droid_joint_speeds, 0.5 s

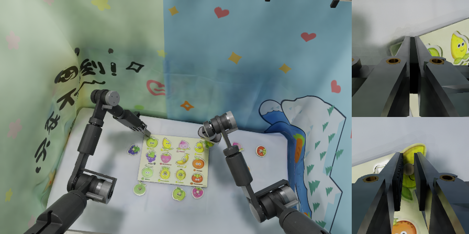R joints -51 105 66 -76 -11 103 44, 587 -96 60, 33 -12 -94, -33 -94 1, 11. L joints -131 -98 101 -64 -31 97 -4, 615 189 24, 0 -50 -87, -26 -84 48, 0. Camera -11 32 1316, 49 2 -87, 7 -100 1

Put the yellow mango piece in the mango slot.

[0.22, 0.01, -0.26, 0.41, 0.62, -0.40, -0.89, 0.91, 0.00, 0.00, 0.00, 0.00, 0.00, 0.00, 0.00, 1.00]
